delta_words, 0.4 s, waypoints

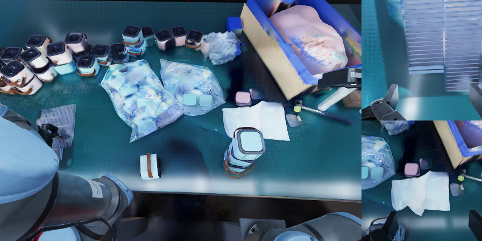R 364 343 262, 1 87 49, 100 1 -4, 87. L -507 725 231, 0 100 0, -14 0 99, 87. Camera 768, -1 89 45, 100 1 0

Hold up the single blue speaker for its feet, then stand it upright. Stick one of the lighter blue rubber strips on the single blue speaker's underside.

R left 15 down 6 away 8 tipnear 2 ccw 1 tipleft 1 L left 1 down 1 near 1 tipaway 0
